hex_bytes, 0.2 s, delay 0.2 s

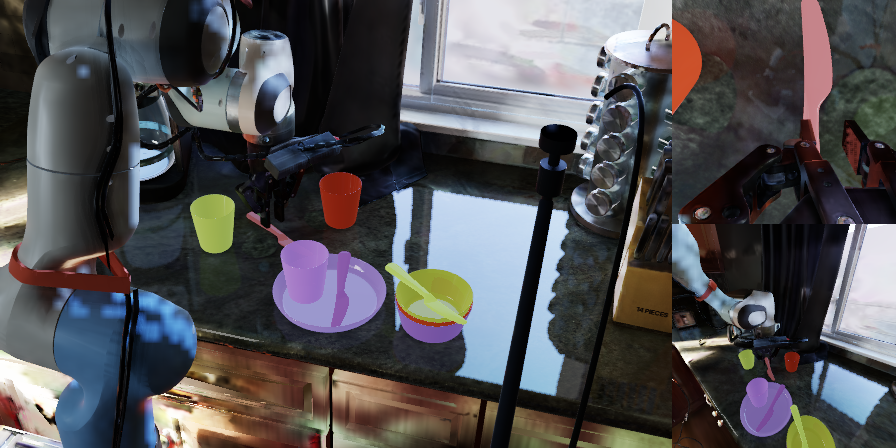R -114 849 1197, -1 100 -2, -75 -2 -66, 27. Camera 889, 0 59 81, 100 0 0

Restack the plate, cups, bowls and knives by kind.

7FF7FE83E800800800B0C
